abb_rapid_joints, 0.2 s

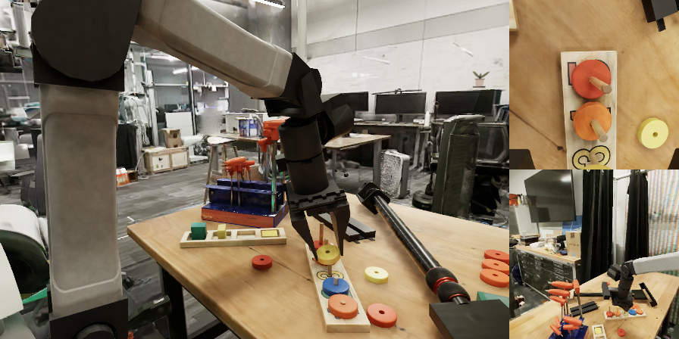R joints -3 96 75 -54 2 -51, 333 -59 57, 26 -5 -96, 71 -66 23, 32. Camera -9 -309 277, 62 76 -22, 77 -64 -3
MoveAbsJ [-3.2,95.9,75.0,-53.8,2.0,-51.3], vmax, fine, tool0;
g_MoveTo 32.2;

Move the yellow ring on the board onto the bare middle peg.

MoveAbsJ [-3.1,98.3,75.4,-53.8,1.5,-51.5], vmax, fine, tool0;
g_MoveTo 0.0;
